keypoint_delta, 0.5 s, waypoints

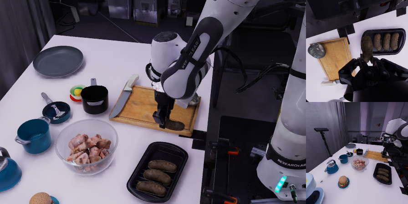R 38 833 840, 1 100 -1, -44 0 -90, 31. Camera 970, 0 66 75, 100 0 0

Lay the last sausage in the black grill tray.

R495566464482500472509500528
